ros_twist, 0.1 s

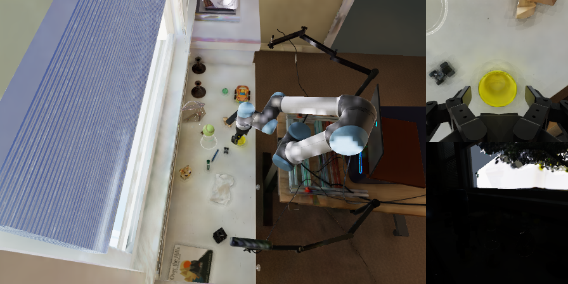R 297 -2 53, 0 0 -100, -65 -76 0, 76. Camera 397 728 1404, 3 -46 -89, -100 -8 0

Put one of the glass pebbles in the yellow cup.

twist: {linear: {x: 0.178, y: -0.176, z: 0.061}, angular: {x: -0.07, y: -0.08, z: -0.42}}
gripper: {position: 0.072}
